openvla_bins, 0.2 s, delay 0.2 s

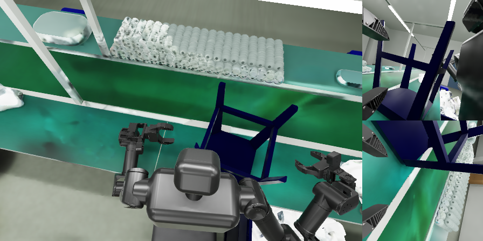R 611 180 1070, -34 -37 86, 90 -38 19, 94. L -23 73 1073, 100 6 -8, 2 67 74, 94. Camera 1244, 2 -47 -88

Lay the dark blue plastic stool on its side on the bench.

128 128 128 128 128 128 255 147 127 127 144 135 140 255
